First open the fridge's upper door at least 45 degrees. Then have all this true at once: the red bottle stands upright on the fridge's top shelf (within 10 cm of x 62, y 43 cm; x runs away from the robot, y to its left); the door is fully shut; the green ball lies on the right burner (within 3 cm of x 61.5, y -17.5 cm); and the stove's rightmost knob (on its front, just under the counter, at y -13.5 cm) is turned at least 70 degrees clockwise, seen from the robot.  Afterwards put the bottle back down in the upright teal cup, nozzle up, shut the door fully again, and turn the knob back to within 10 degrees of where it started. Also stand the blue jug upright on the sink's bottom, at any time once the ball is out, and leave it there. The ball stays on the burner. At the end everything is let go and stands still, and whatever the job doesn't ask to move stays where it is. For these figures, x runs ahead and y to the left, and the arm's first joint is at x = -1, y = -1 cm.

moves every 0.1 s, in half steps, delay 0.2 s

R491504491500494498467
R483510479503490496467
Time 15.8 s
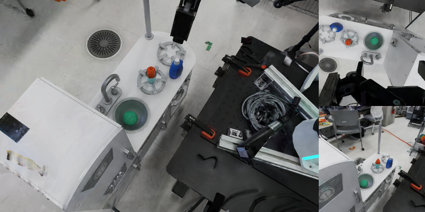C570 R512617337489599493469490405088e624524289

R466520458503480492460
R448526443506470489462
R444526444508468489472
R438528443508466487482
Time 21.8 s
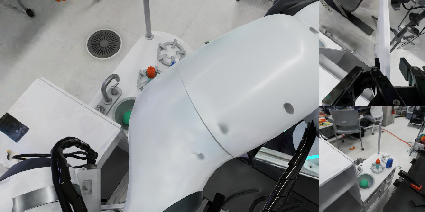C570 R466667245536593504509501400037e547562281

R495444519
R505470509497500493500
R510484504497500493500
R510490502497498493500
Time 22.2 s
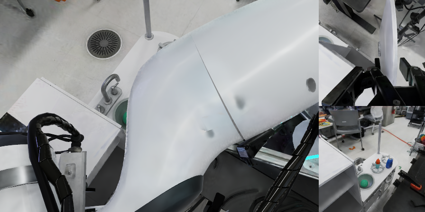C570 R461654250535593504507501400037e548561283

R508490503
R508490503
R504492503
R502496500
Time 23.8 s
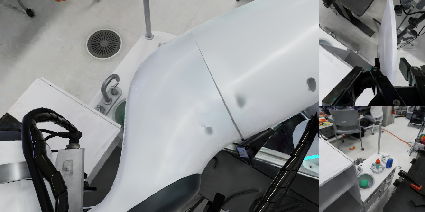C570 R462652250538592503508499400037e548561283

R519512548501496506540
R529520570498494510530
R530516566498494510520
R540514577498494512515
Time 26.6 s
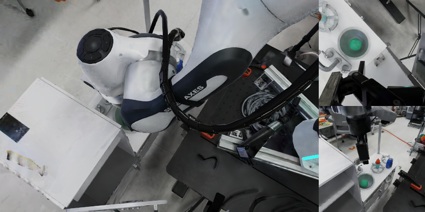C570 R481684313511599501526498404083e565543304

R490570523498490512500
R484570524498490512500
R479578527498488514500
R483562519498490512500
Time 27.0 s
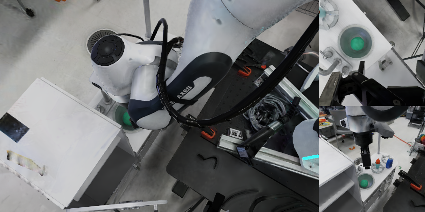C570 R480696318507600500529498404083e559549308

R482570521498490512500
R480574523498490512500
R477582527498490514500
R481564517498492512500
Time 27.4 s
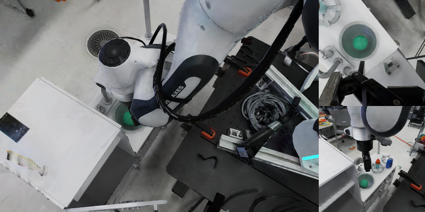C570 R479705322504600499531498405083e555555311

R481570519498492514500
R478574521496490514500
R476582524495490515500
R479564517496492514500
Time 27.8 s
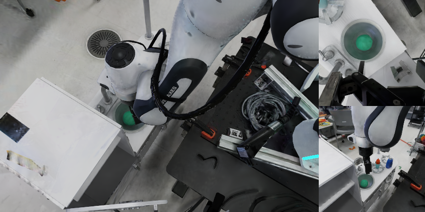C570 R477717327501600499534499406083e550564315

R479568517496492514500
R475572514496490514500
R471580516495490515500
R474562510496492514500
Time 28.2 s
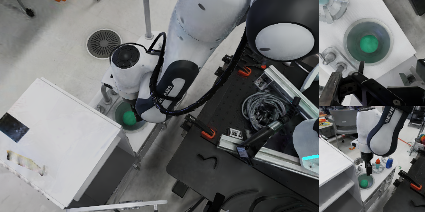C570 R476728332498600498536499407083e546573320

R474568508494494513500
R470572507494494513500
R466574507494494513500
R469562501494494513500
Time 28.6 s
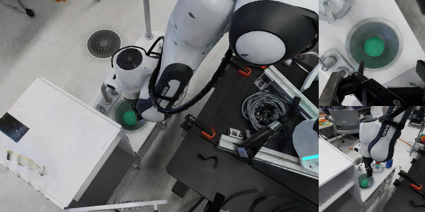C570 R475739336496600498539499408083e544582323

R470556497496496514500
R469548493496496512500
R469540491496498512500
R471534489496498510500
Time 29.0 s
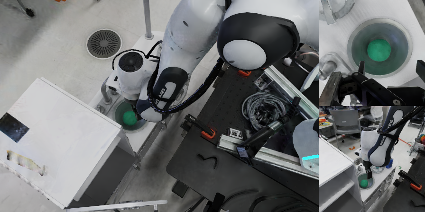C570 R474749339494600497540500408083e543592326

R475528490496498510500
R478524488496498510500
R480520489494498509500
R480516487494498509500
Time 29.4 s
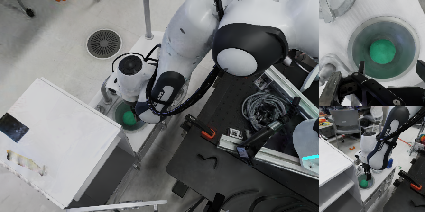C570 R472754340493600497540500408083e542599326

R482516487494498509500
R482514487495498507500
R484508487495498507500
R486502486495498507500
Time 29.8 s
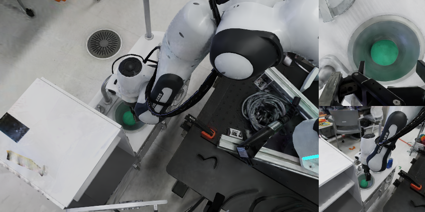C570 R471758340493600497541500409083e542602327

R488498484495498507500
R488494484495498507500
R489494482495498507500
R491494482495498507500
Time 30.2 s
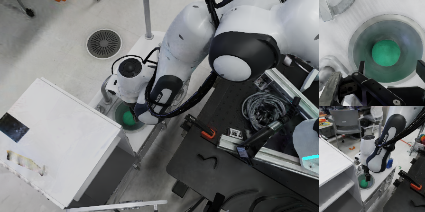C570 R470759340492600497541500409083e542604327

R492494487495498505500
R495496491
R501498496
R503498496
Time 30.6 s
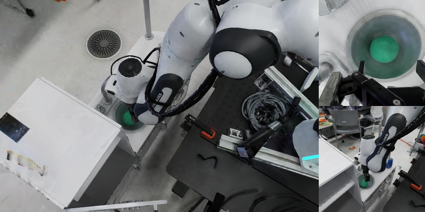C570 R469759339491599495542499409083e542604328

R505500497
R505500497
hold
hold
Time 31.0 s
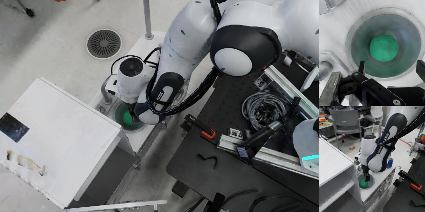C570 R469759339490599494542499409083e543604329

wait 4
R496524501
R494552501
R490582500502502500500
R484606499
R480608501
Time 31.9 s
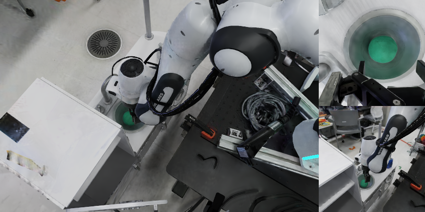C570 R469761338490599494542499409083e543607329

R475604502
R473596504
R475568506
R479544505
